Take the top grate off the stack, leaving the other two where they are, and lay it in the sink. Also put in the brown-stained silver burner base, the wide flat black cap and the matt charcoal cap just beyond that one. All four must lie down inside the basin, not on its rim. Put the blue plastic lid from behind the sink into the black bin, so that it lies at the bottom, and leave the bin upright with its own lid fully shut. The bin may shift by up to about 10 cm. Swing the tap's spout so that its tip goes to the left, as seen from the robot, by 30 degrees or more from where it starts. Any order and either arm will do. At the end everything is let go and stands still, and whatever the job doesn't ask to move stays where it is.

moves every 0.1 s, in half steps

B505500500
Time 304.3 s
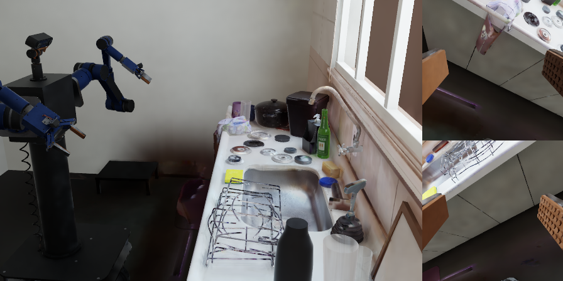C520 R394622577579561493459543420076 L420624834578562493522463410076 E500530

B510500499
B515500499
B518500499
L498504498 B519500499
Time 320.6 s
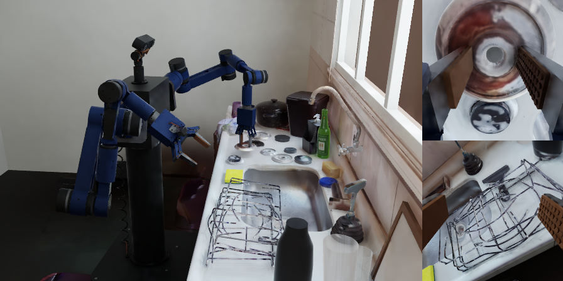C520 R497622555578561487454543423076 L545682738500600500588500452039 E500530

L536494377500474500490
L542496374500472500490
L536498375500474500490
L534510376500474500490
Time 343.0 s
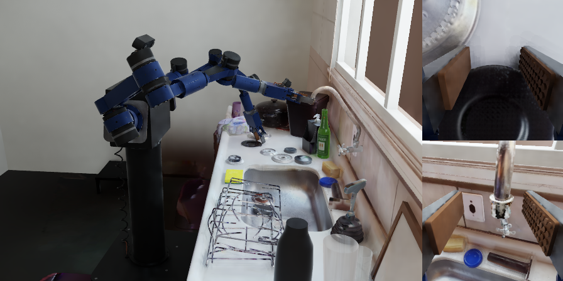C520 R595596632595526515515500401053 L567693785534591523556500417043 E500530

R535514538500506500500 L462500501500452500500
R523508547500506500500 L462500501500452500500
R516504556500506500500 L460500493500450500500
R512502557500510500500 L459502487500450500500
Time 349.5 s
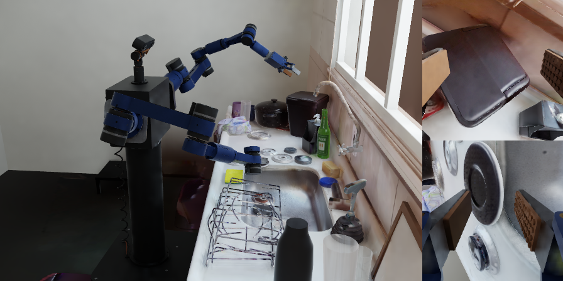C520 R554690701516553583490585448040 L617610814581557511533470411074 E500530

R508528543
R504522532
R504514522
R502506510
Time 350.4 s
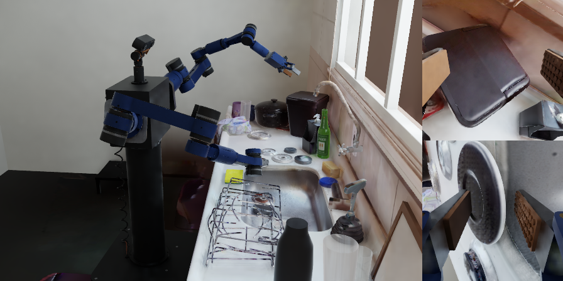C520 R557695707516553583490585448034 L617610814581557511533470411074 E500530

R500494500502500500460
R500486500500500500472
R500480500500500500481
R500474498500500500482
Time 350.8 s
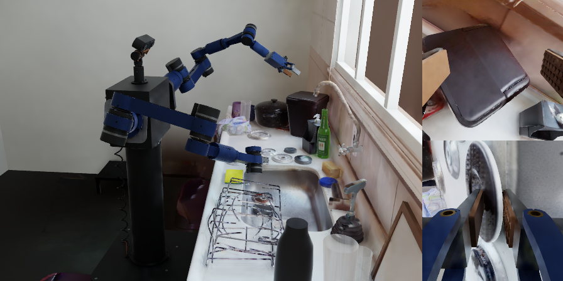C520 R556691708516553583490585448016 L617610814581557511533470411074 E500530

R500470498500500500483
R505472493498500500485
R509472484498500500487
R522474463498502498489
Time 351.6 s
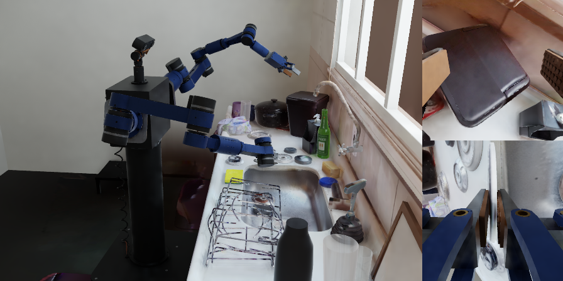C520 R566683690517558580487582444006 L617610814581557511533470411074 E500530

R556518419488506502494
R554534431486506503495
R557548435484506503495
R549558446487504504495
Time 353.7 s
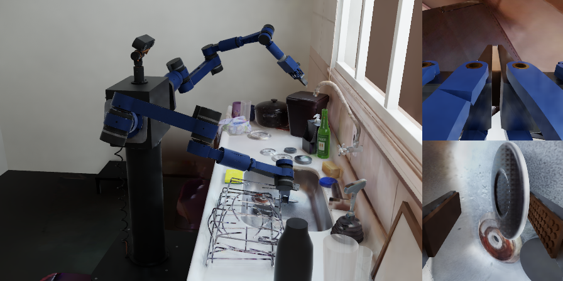C520 R585712666519572567480570431058 L629620809570571510539474412000 E500530

R496508478490500502500 L560562461497500527500
R493508471487500504500 L552562464496500523500
R490488465489500504500 L530554476498500513500
R491470463490500502500 L516552487
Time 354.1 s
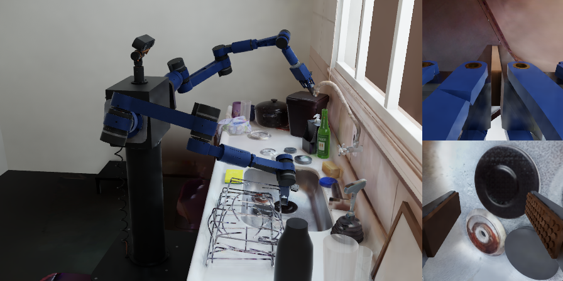C520 R582711659517578560478562425058 L640634802558581508543479412000 E500530

R492442457492500501500 L505540495
R490420455496498501500 L500528500
R489398453496496499500 L498512500
R490386455 L496500503
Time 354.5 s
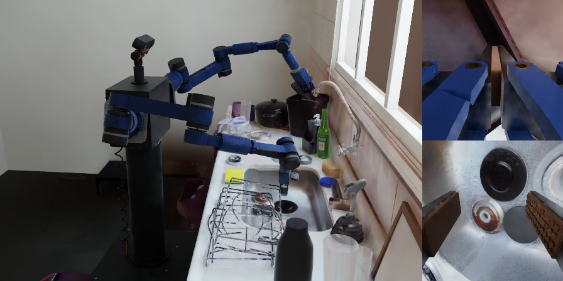C520 R580697651515581557478559422058 L640639801557582508542479412000 E500530

R494380454498498498500 L487472508
R489382453496496501500 L478450514
R483398440494496501500 L466434523501500496500
R473414434492496499500 L451428531501500492500
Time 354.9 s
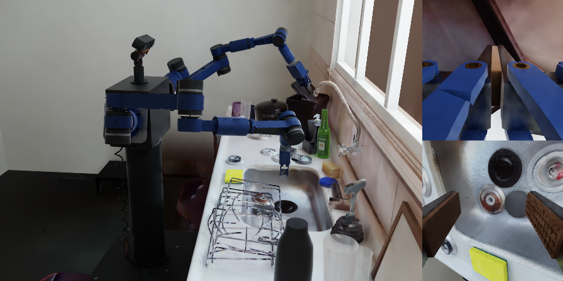C520 R575671639512583555481556419058 L634628804558581508542479412000 E500530

R460436414490496502500 L431432543501500486500
R449456400486496503500 L417440548503500481500
R448464394484496503500 L414448553502500479500
R446464394486496503500 L412456551502500475500
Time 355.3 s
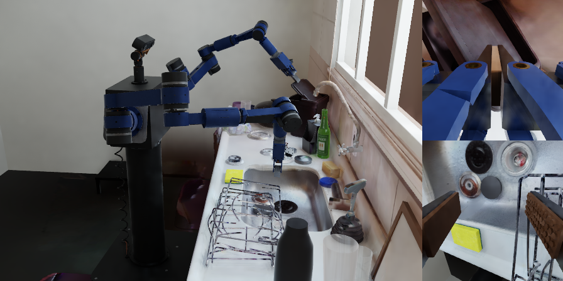C520 R564661618508588546482547413058 L616616814569572510538475411000 E500530

R443466393486496503500 L415490548502500469500
R446466394484496503500 L425522544504498467500
R446474396486496503500 L440560536505498471500
R448482404490496502500 L462582525505498473500
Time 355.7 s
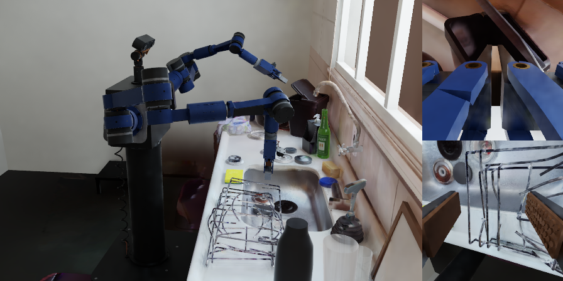C520 R551655596504593537485537408058 L603621821585551511531468410000 E500530

R447504414492498501500 L488588512505498481500
R450524426 L510584500504500489500
R453536433 L538554485503502495500
R459538440 L554526474
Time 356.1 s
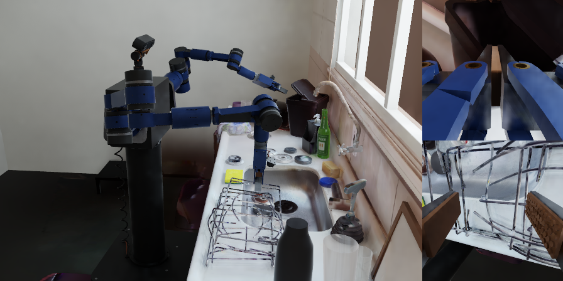C520 R541660582503594534487534407058 L607635821589544513529467410000 E500530

R468528459 L555494468
R479520471 L551472468
R491510485 L545454467
R497502496 L539446468
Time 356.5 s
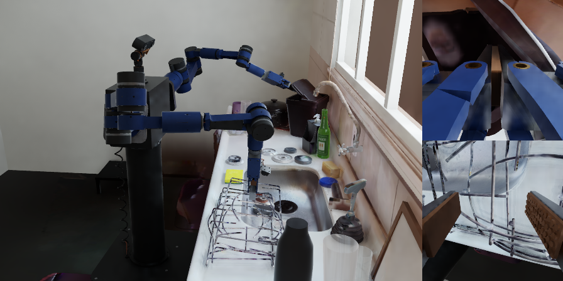C520 R537663576503594534486534407058 L618628815589545513529468410000 E500530

L542450466
L548454463
L552464464
L555470467
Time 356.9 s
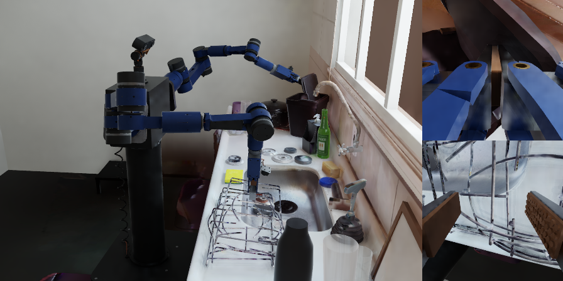C520 R537663576503594534486534407058 L627620809589544513529467410000 E500530

L538478473
L525482479
L484484489
L446482494
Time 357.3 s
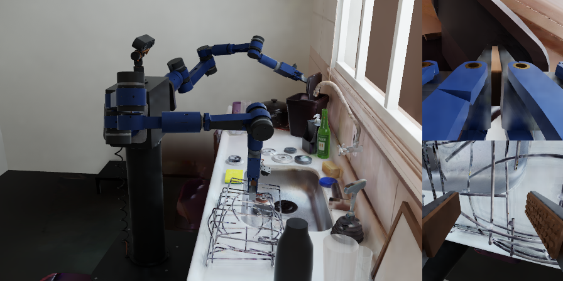C520 R537663576503594534486534407058 L629616804589545512528468410000 E500530

L425478500
L416476499
L437480502
L460486501
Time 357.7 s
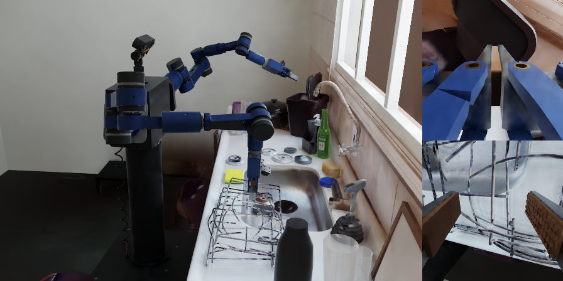C520 R537663576503594534486534407058 L614612804589545512528468410000 E500530

L482494499
L496498499
hold
hold
L494504487500498498540
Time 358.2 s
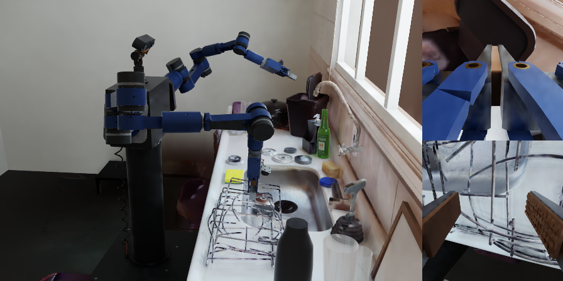C520 R537663576503594534486534407058 L612611804589544513529467410004 E500530

L489508472498498498540
L477518439494500501540
L466524413490498502540
L457528390488498500531
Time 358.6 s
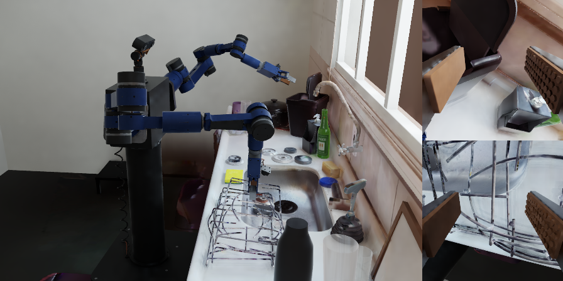C520 R537663576503594534486534407058 L606615791588545512532461413059 E500530

L450532371488500500519
L453536368486500503506
L457540366484500503500
L470550367480502504500
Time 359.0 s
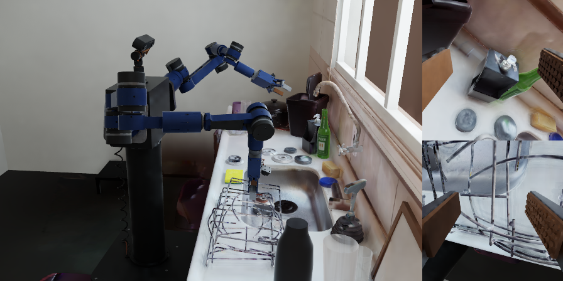C520 R537663576503594534486534407058 L597623763588548507534451420070 E500530

L482556371474502505500
L493564373469502508500
L501570372467502508500
L504572375467502508500
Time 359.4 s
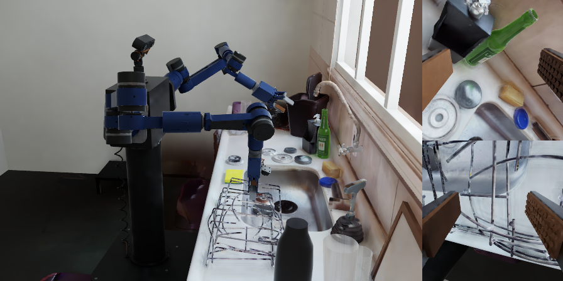C520 R537663576503594534486534407058 L596636736585552494536434435070 E500530

L504572375465502508500
L504572375465502508500
L503572373465502508500
L505570381467502510500
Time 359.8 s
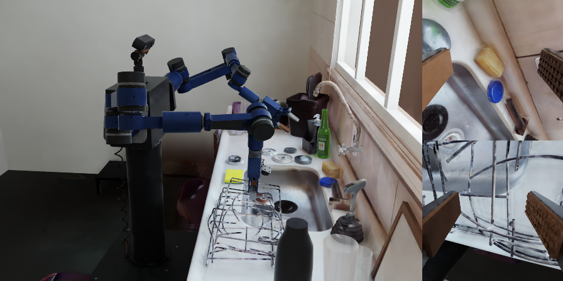C520 R537663576503594534486534407058 L598651708582553479540420455070 E500530

L505574381469504510500
L512572396475502507500
L517574403481502506500
L521574415487502504500
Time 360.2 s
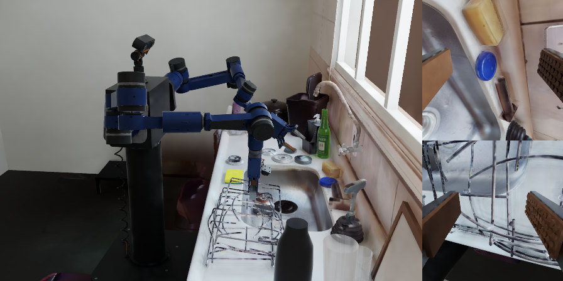C520 R537663576503594534486534407058 L602665686579552468544415470070 E500530

L525572426491500504500
L527574428493500505500
L527574428493502505500
L527564438494502503500
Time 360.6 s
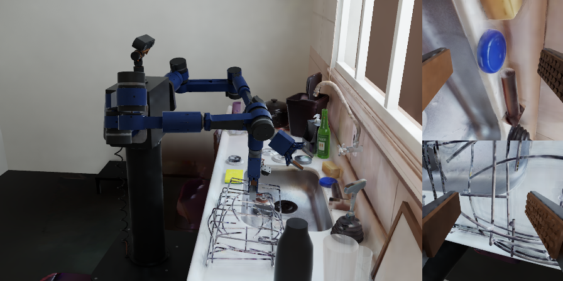C520 R537663576503594534486534407058 L608680671577553464546415475070 E500530

L519556446494500503500
L513540461
L506528475
L502514487
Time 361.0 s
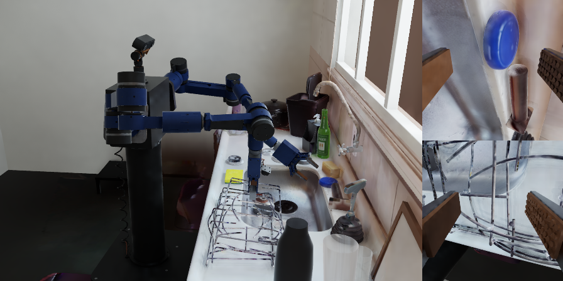C520 R537663576503594534486534407058 L611687664577553463547415477070 E500530

L499504496
hold
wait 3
L508508497
L517518493
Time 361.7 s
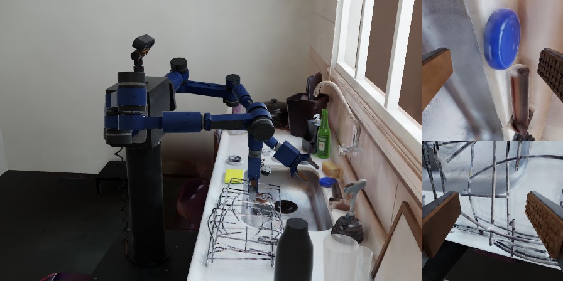C520 R537663576503594534486534407058 L612688663577552463547415477070 E500530

L528530489
L538538487
L532538488
L524538489
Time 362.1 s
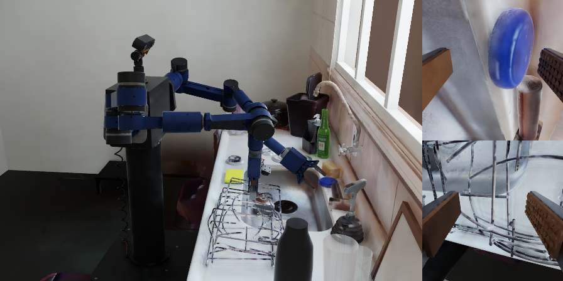C520 R537663576503594534486534407058 L620695661577552463547415477070 E500530

L511534496
L500528500
L492516503
L487508504
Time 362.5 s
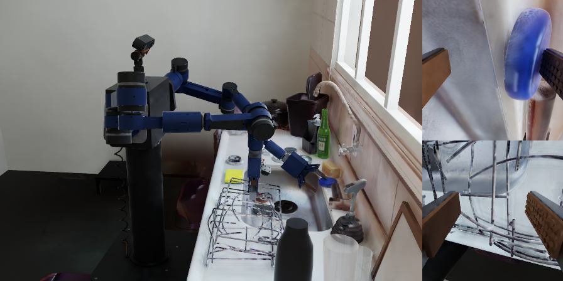C520 R537663576503594534486534407058 L621699661577552463547415477073 E500530

L487500506
L489496506
L494482503
L500466500
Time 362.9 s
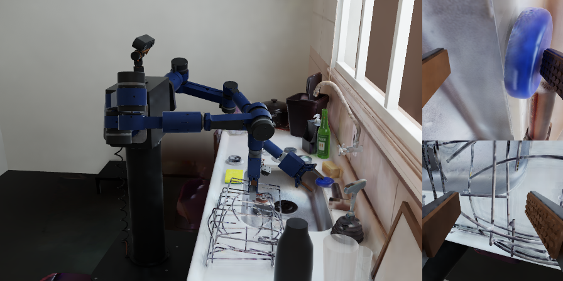C520 R537663576503594534486534407058 L617698661576553463547415476073 E500530

L504468501
L502476502
L500488500
L502496500
